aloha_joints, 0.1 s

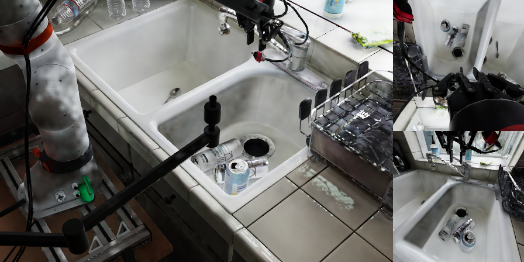R joints -19 -12 4 -124 5 117 -27, 502 -124 184, 8 2 -100, -15 99 0, 36. Camera -201 -838 832, 42 58 -70, 81 -58 0
[-0.340, -0.204, 0.068, -2.156, 0.086, 2.044, -0.468, 0.41]

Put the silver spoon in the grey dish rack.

[-0.277, -0.374, 0.194, -2.399, 0.027, 2.158, -0.288, 0.41]
